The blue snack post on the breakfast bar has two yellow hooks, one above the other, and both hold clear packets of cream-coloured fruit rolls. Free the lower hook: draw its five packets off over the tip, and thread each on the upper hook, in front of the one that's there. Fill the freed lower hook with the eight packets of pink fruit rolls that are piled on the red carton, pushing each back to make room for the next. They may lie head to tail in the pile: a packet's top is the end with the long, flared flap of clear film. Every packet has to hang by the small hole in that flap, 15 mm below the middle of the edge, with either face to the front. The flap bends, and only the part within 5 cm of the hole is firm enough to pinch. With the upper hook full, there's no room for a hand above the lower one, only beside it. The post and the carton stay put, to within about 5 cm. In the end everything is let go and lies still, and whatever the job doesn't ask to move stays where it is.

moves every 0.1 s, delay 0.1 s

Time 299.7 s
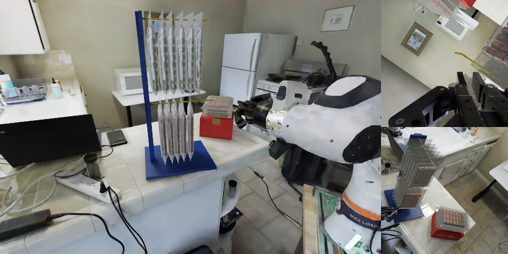C525 R537548397465514593425556464016e672501337

R520487532501490483500
R516489534501490483500
R512492539501490483500
R509494541502490482500
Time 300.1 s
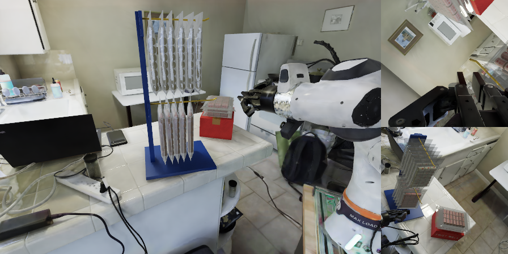C525 R542544407461520590438567458016e683507339

R507496542502490482500
R505502545504490481500
R503507547505491481500
R501509545506492482500
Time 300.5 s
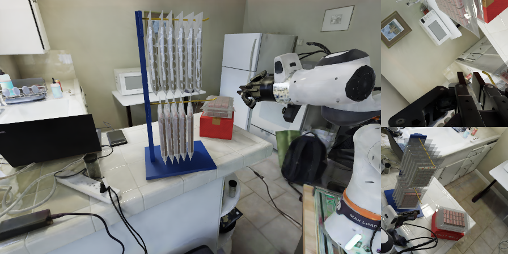C525 R543542419457525587454577455016e685508342

R500519542508493482505
R497527540510493482505
R495529535510494483500
R496537531511496484500
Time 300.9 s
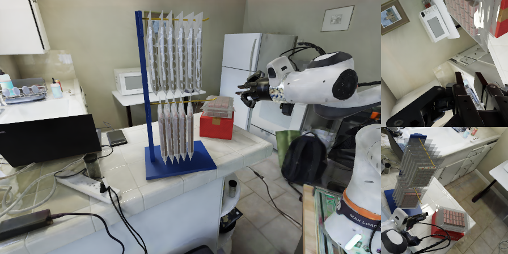C525 R545546431455525586471587460021e682506343

R496541527512497485500
R496542524512497487500
R499546522513499488500e459478511
R501548521515500489500e455478513
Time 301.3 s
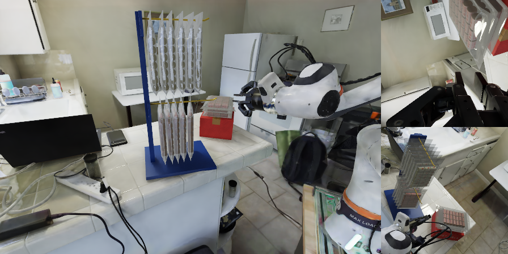C525 R544558439455520587489595472021e672499346

R501544518515500491500
R499540517516500493500
R498533517516500496500
R497527516516499497500
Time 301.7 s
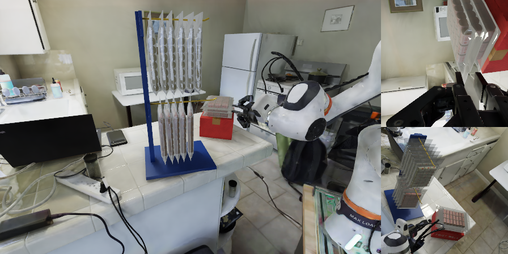C525 R546569443457512589498599485021e662495349

R496522512513499498500
R494514512509499500500
R492506511506499501500
R492500512504499502500
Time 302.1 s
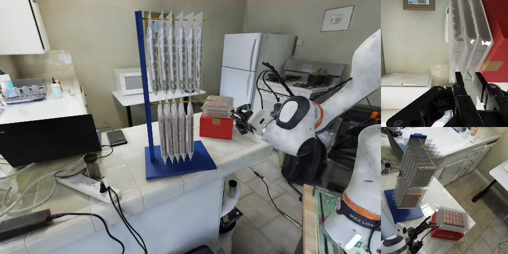C525 R545576447457504590502600496021e651492353

R491497512503499502500
R491496513503499502500
R491496513503499502500
R491497513502499502500
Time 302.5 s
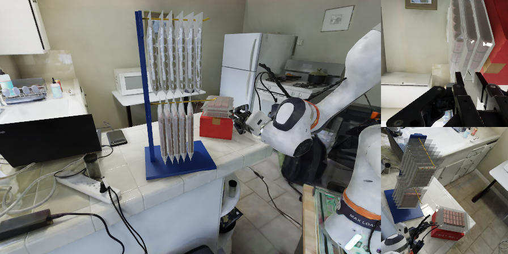C525 R544576450456503590502600498021e648491355

R492498511502499503500
R494498508502499503500
R495499506
R496498505
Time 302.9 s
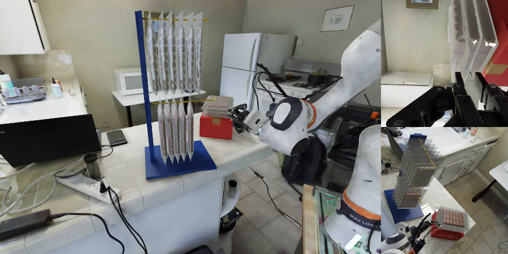C525 R543576451456502590502600498021e646491355

R497497505
R497497505
R497498504
R497499502
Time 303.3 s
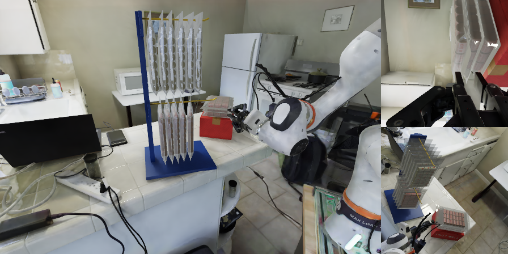C525 R543576452456501590500600499021e645491356

R497500500
R498500499
R499500498
R499500498
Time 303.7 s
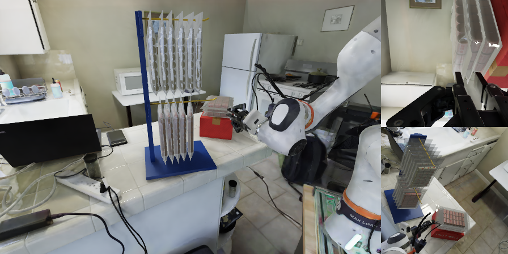C525 R542576453456500590500600500021e644491357

R500499498
hold
hold
hold
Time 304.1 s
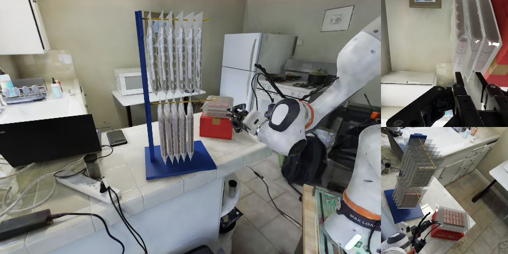C525 R542576453455500590500600500021e644491357

R500500500
R500500502
R498500505
R496501508
R493501512
R491502515
R492503514
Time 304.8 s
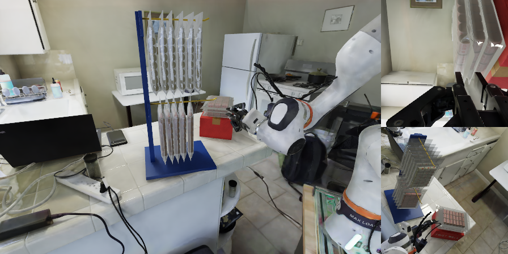C525 R541575455455499590499600501021e643491358

R492504514
R493504513
R493503512
R494503512
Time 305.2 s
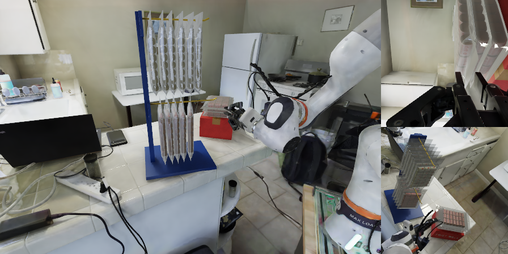C525 R540575458455499590499600501021e640490360

R495503510
R495503510
R495504511
R496504509
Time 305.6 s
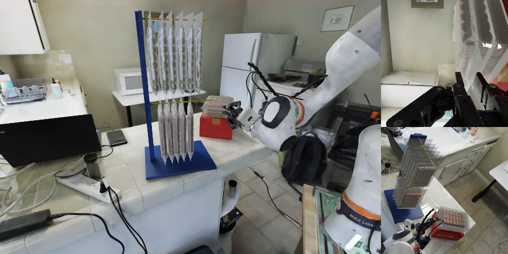C525 R538575460456498590499600501021e638490361

R498504508
R499504505
R500504504
R500503504
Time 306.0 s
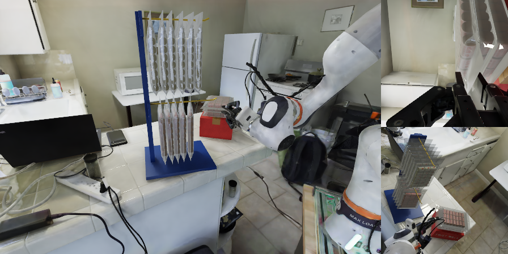C525 R538575461456498590499600501021e637490362

R500503504
R500503503
R500503502
R499502501
hold
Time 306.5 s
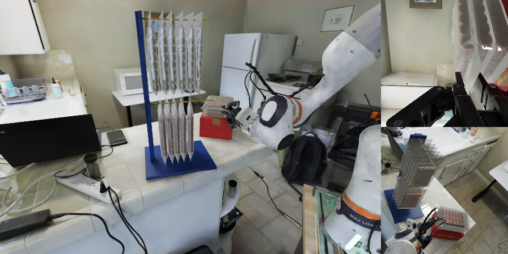C525 R538576462456500590499600500021e637490362

R498500499
hold
hold
hold
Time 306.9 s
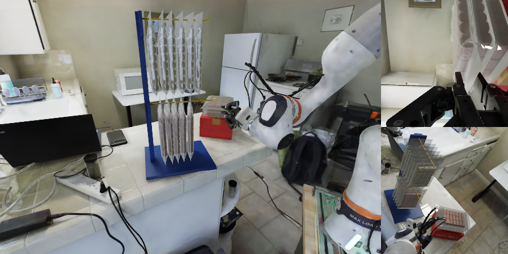C525 R537576462455500589500600500021e636490362

hold
hold
R501500500500501500479
R501500500500501500479
R501500500500501500482
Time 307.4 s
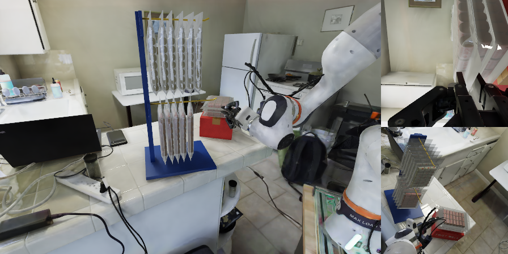C525 R537576462455500589500600500007e636490362

R501500500500501500493
R501500500500501500495
R501500500500501500495
R501500500500501500495
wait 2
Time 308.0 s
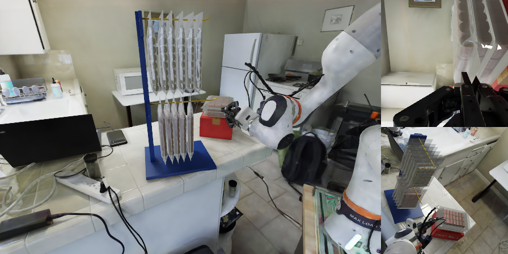C525 R537576462456500590500600500005e636490362

hold
hold
R501484501495501500495
R500468501491502502495
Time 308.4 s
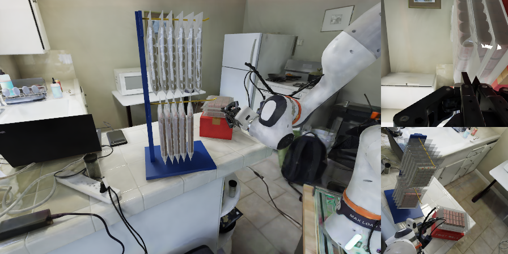C525 R537576462456500590499600499005e637490361

R499444502485505504495
R500422503482507506495
R502410504481509508495
R504430502487505506495
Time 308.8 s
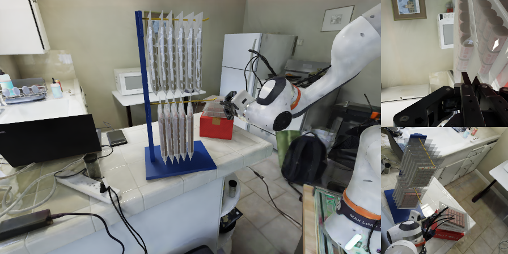C525 R535564463463514592494598482005e643491358

R504434501487506507495
R503440501486508508495
R501434502483511510495
R498430500484511512495
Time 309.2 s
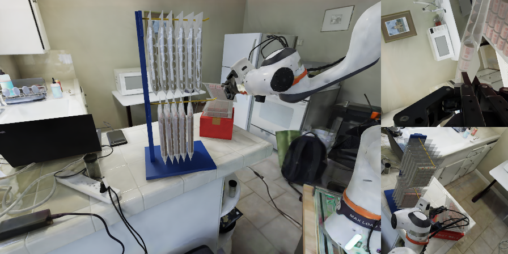C525 R537543465472529592479591465005e652492353

R497429497485511513495
R498435491486512513495
R500441487486513513495
R501449478486514513495
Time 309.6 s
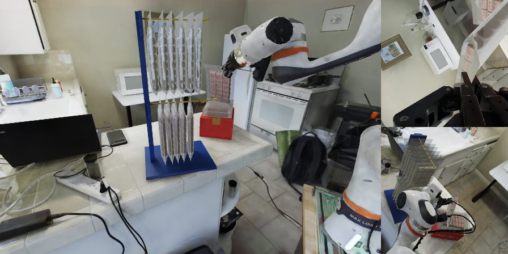C525 R535527464478540589462580454005e653492352

R503455472487515513495
R507464464487515513495
R510472458488515513495
R511480467491512511495
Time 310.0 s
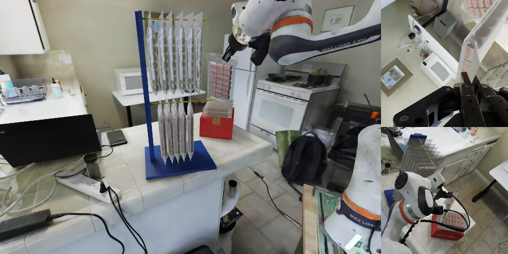C525 R535516454484552584442564449005e654492352

R514487465492512511495
R518492463492512512495
R519494463492512511495e517506488
R524497461492511511495e523508486
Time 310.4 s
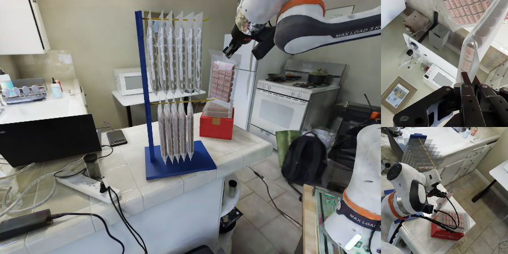C525 R536515442487559580430551450005e657493349

R529501461492510512495
R534504463492510512495
R538513465491510513495
R540519466490510513495
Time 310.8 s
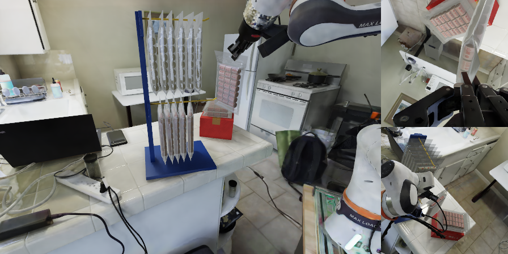C525 R540516432487565575421538452005e661495346

R540523469490509513495
R531531475490510512495
R523538480490511513495
R515539486491511511495
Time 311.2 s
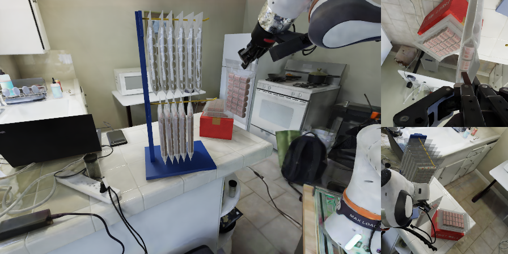C525 R548525423485572567412520458005e670498343

R501540494493510510495
R489539501494509510495
R482539506495509509495
R483530508496507507495
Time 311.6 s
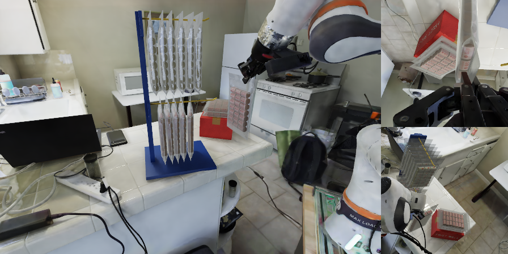C525 R547536421485576563407511465005e670499343

R479529511497507506495
R477527513498506506495
R477526513499506506495
R479523512500506505495
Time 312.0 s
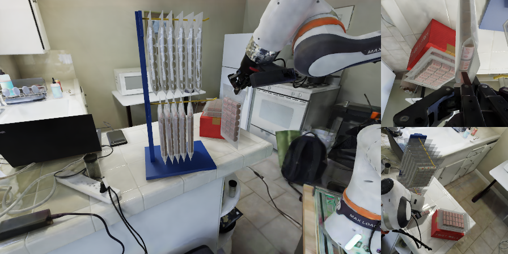C525 R541546422485578561404504471005e664496345

R485515511501504504495
R486507508503503503495
R487500506504502502495
R487496505504501501495
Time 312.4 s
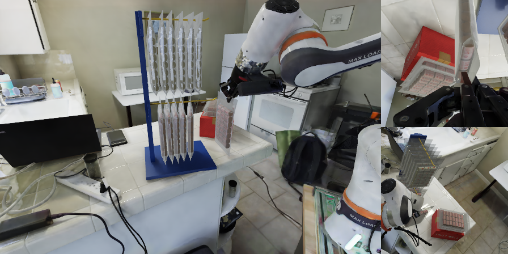C525 R535554423485579559403500475005e658494347

R487494506504501501495
R487493507504501501495
R488492508504501501495
R488493508505501501495
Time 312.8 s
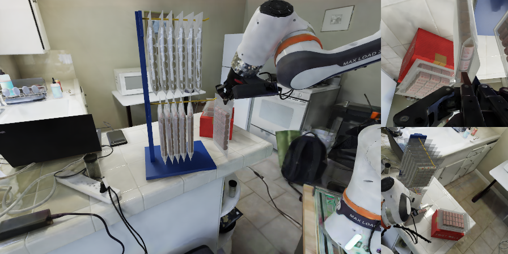C525 R532555422485579559403500476005e655493347

R488492508505501501495
R491492508504501501495
R493491508504501501495
R496490509504501501495
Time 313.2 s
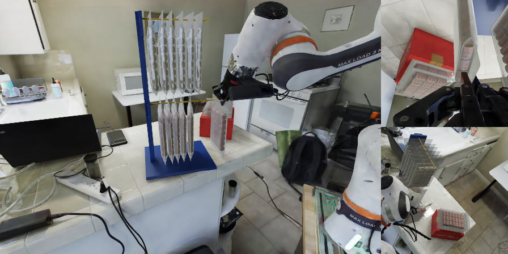C525 R529556422485579560403500476005e653492348

R498490509504500501495
R499490508504500501495
R499490508504500501495
R499491507504500501495
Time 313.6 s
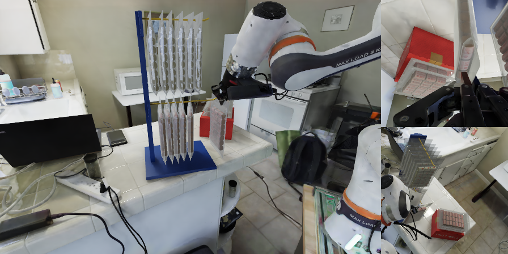C525 R529555423485578561403500476005e652492348

R499494504
R500497502
hold
hold
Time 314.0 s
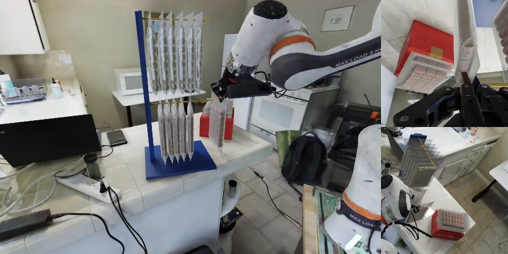C525 R528554424485577563403500476005e652492348

hold
R499500499
R497500499
R495500498
R493501498
R490501498
R489502499
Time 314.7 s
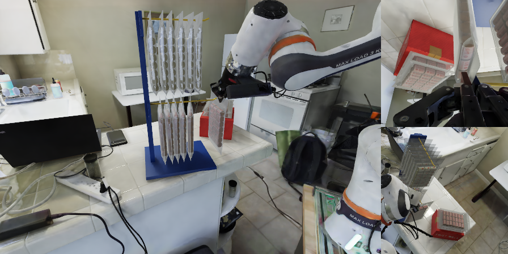C525 R528553423484576563403500476005e652492348

R488503499
R487504499
R487504499
R487505499
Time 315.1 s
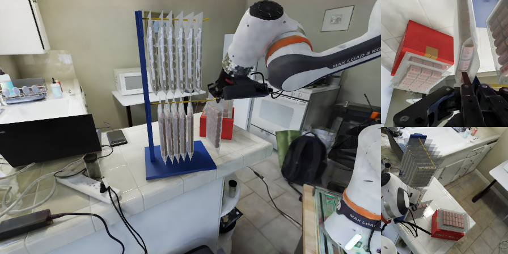C525 R525554423484576563403500476005e650492349

R488505499
R490504500
R490503500
R490502500
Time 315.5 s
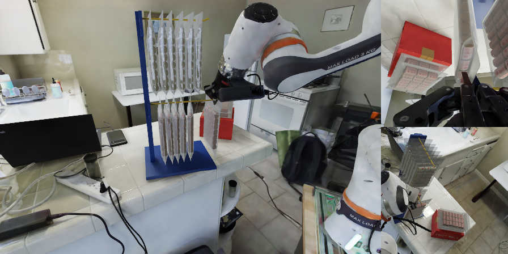C525 R522555422484576563403500476005e647491350

R492501500
R495501500
R497501501
R498501501
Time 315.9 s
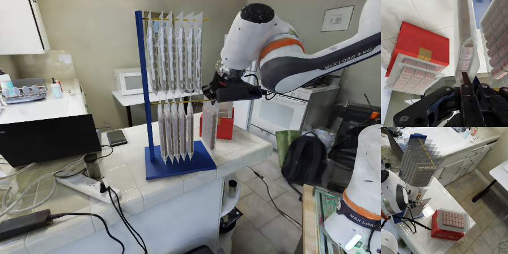C525 R520555422484576563403500476005e645491351

hold
hold
hold
hold
hold
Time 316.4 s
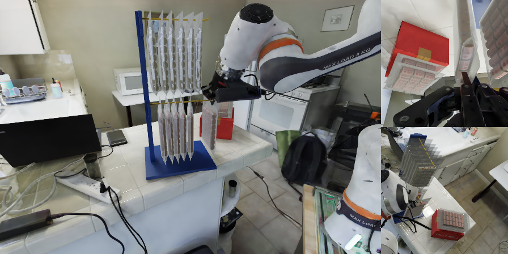C525 R520556422484576563403500476005e645491351

hold
hold
hold
hold
R501499500500501500514
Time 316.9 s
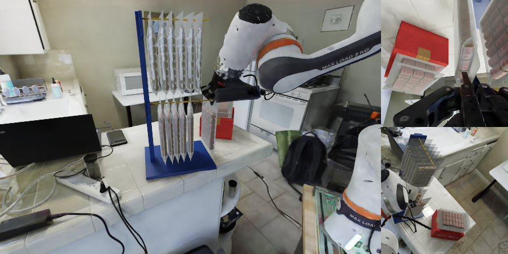C525 R520556422484576563403500476005e644491351

R501499500500501500511
R501500500500500500510
R503503499
R504505499
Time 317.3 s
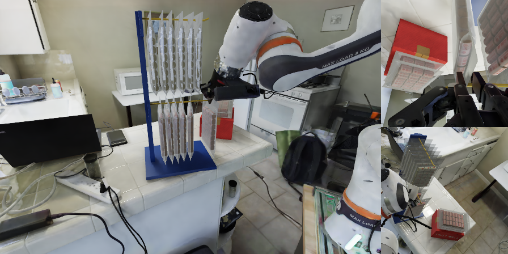C525 R519554422484576563403499476016e644491351

R504505499
R504505499
R503505499
R503504498
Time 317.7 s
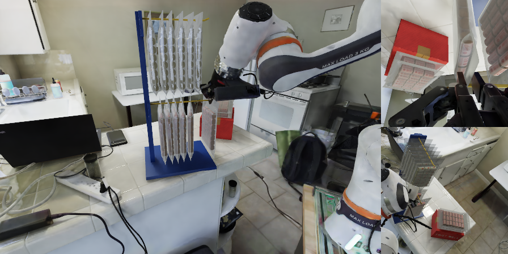C525 R519555422484576563403499476016e644491351

R502503499
R501501499
hold
R500500499502500501500
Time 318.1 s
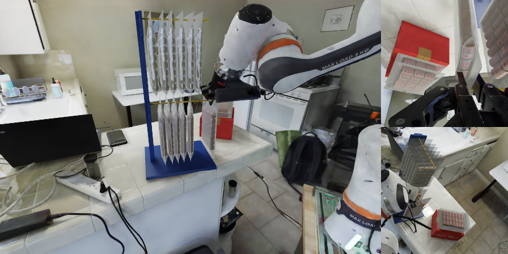C525 R520556422485576563403500476016e644491351

R500500499505500502500
R500499499511500503500
R501499499517500505500
R501499498521500507500
R501500497523499508500
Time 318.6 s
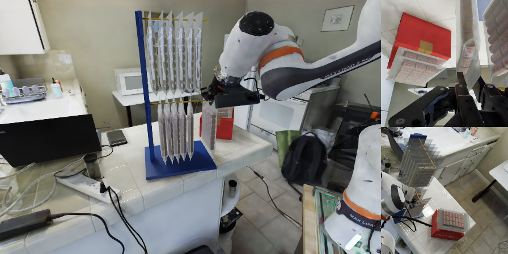C525 R520556422485566573403502478016e644491349

R501499497524498509500
R501499497524498509500
R501498497524498509500
R502498498524499508500
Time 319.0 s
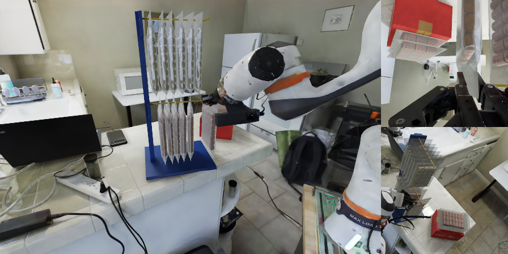C525 R519556421480544587403501477016e644492345

R503497498524499508500
R502496498524499508500
R500497498523499508500
R498499498523499507500
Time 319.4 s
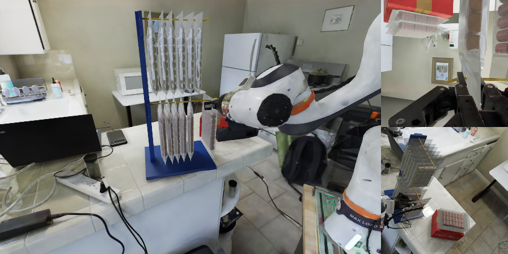C525 R521555421478522595403501477016e643492343

R496500499518499506500
R495502499514499505500
R494501500508499504500
R494500500504499503500
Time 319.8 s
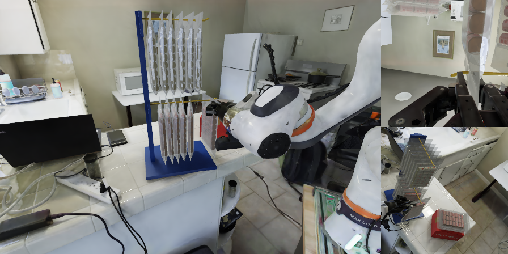C525 R522555420477503597403501477016e639492343

R494499500502499502484
R494499500501499501484
R495499500501499501487
R495499501501499501495
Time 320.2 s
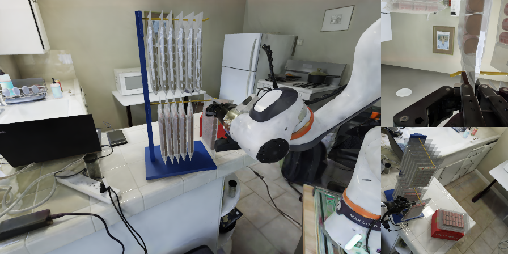C525 R522555420477501597403501477005e638492344

R495499501500499501495
R495499500500500501495
R496499500
R496499500
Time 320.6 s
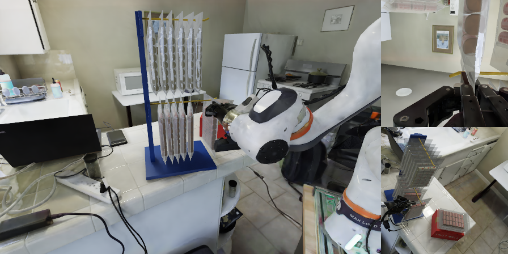C525 R521555420476500597403500476005e637492344

R497499500
R497499500
hold
hold
